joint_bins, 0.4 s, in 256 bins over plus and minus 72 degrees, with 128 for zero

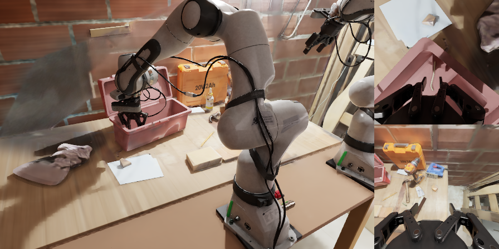R joints -5 -62 -6 -159 -1 124 -9, 353 -337 384, 48 1 -87, -1 -100 -1, 90. L joints -5 32 24 -108 -15 135 -119, 595 471 56, -4 3 -100, 57 82 1, 41. Camera -408 725 633, 78 -41 -48, -47 -88 0

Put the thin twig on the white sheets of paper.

128 128 128 128 128 128 128 255 129 131 126 128 127 131 129 117
